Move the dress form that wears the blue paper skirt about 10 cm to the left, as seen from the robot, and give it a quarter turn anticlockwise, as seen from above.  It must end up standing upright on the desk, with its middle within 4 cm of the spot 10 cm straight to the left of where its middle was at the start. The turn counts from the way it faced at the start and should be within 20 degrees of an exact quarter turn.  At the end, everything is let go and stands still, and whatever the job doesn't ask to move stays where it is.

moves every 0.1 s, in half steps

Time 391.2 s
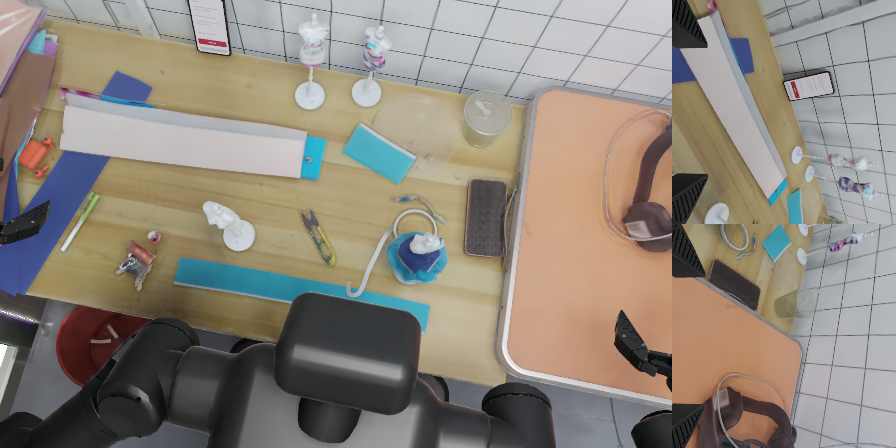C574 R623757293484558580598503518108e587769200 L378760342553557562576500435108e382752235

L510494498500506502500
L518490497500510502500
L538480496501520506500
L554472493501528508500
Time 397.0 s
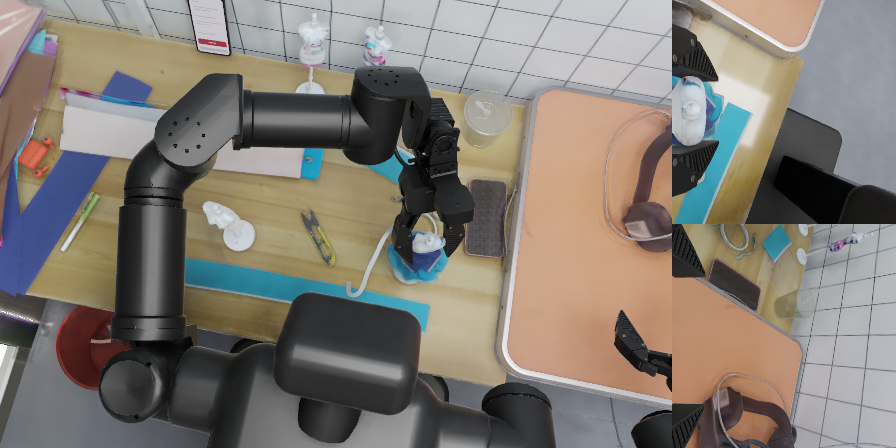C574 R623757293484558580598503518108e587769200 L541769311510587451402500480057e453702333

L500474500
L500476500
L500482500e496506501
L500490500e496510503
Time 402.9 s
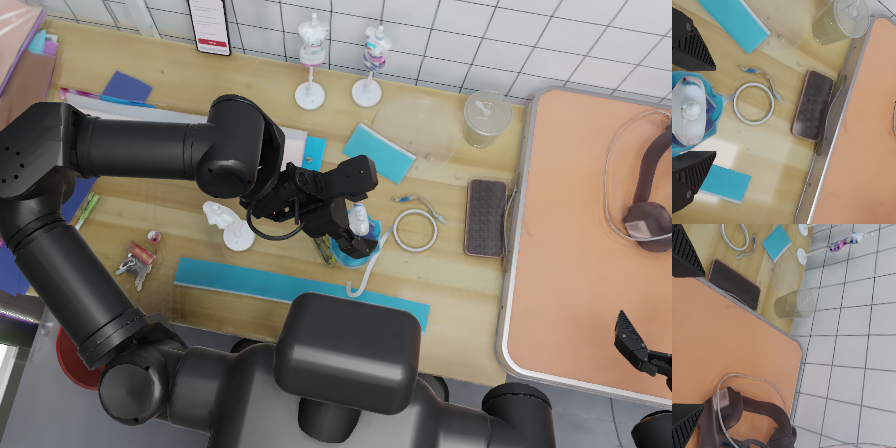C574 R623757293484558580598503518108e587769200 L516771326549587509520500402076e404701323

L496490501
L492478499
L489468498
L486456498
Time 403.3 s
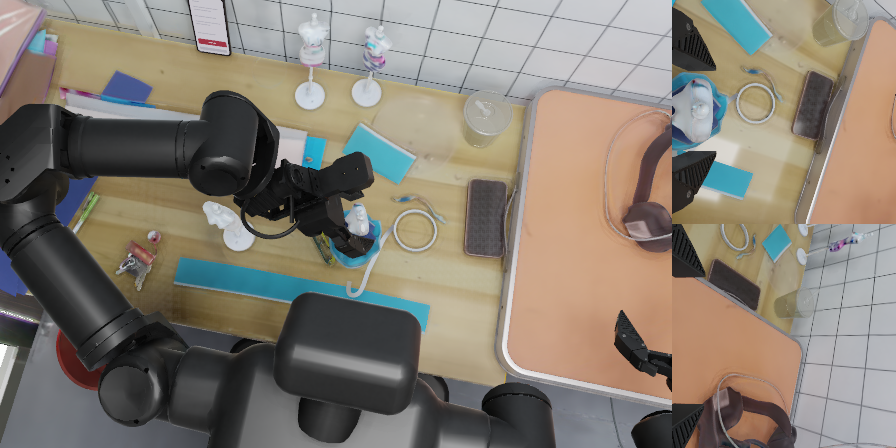C574 R623757293484558580598503518108e587769200 L514767326549587509520499402076e402700322

L484448499
L484442501
L484442501
L488450502
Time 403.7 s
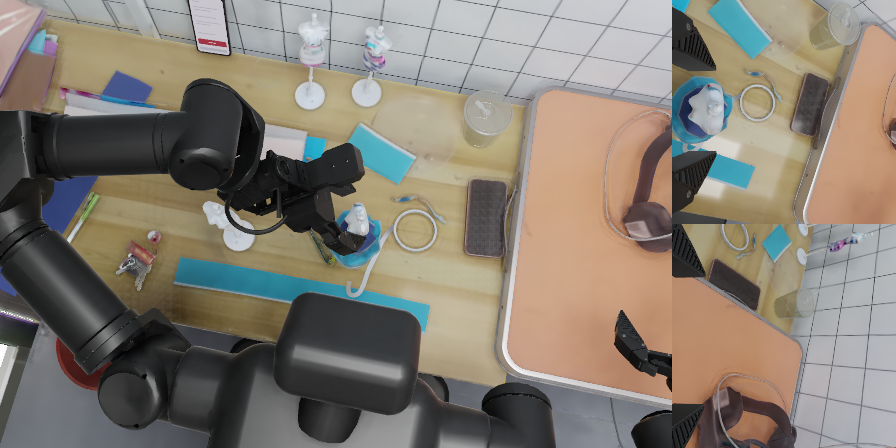C574 R623757293484558580598503518108e587769200 L510756325548587509520499402076e399694318

L492458503
L496472503
L498480502
L498490500
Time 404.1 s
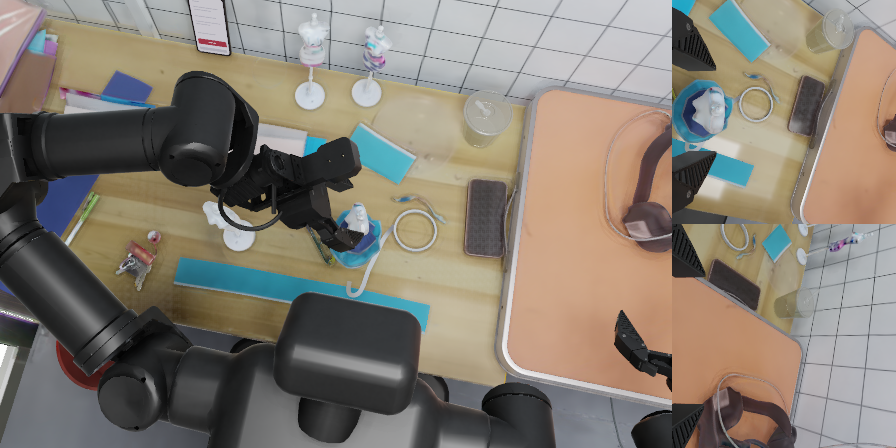C574 R623757293484558580598503518108e587769200 L509751325549587509520500402076e399692317

L500494502
L500496502
L500496502
hold
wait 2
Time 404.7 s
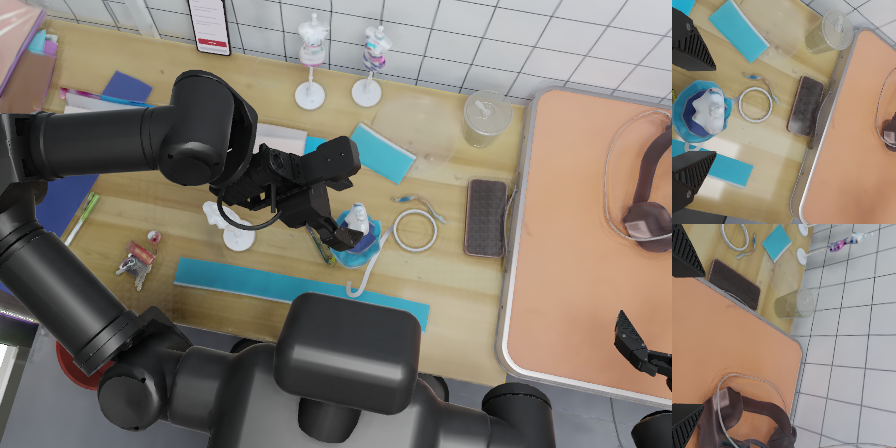C574 R623757293484558580598503518108e587769200 L509751325549587509520500402076e398692317

hold
hold
hold
hold
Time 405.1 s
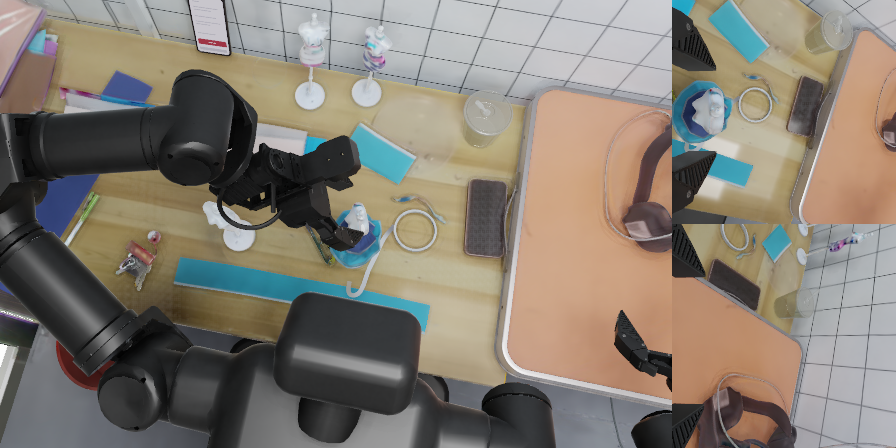C574 R623757293484558580598503518108e587769200 L509751325549587509520500402076e398692317

hold
hold
hold
hold
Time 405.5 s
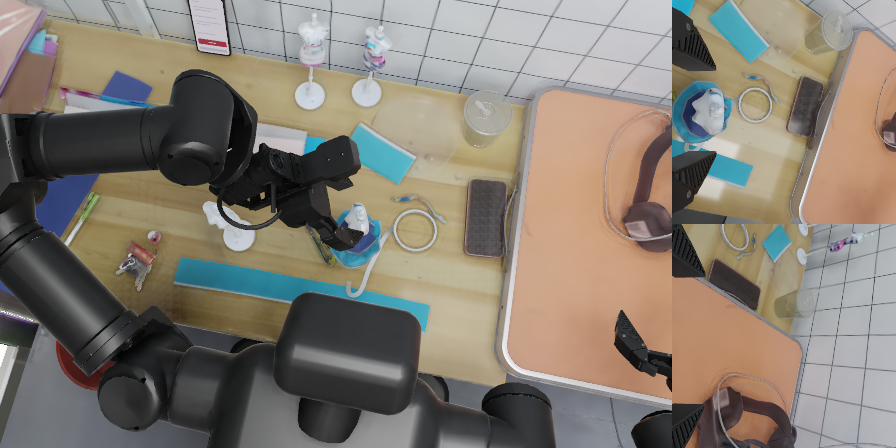C574 R623757293484558580598503518108e587769200 L509751325549587509520500402076e398692317

hold
hold
hold
hold
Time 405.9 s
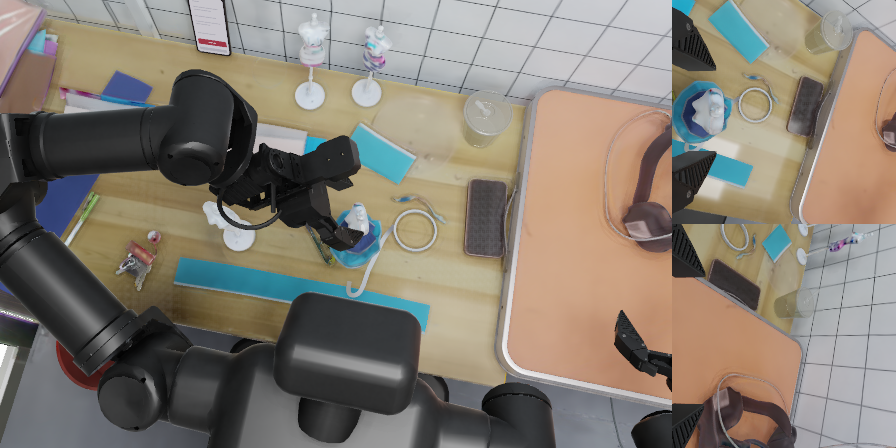C574 R623757293484558580598503518108e587769200 L509751325549587509520500402076e398692317

done
